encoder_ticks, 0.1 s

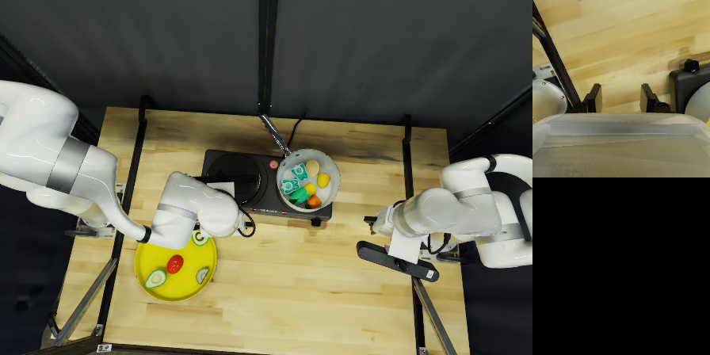R joints 11 -51 -21 1 71 -65, -45 -303 201, 0 0 -100, 26 96 0, 46. L joints -10 -4 -55 2 63 -109, -64 116 182, 5 7 -100, -14 99 6, 53. Camera -204 3 1084, 31 1 -95, 7 -100 1
2169,1468,1814,2055,2861,1314,46,1935,2007,1420,2075,2761,812,53

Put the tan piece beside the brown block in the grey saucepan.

2169,1468,1814,2055,2861,1314,46,2001,2118,1263,2068,2793,707,43
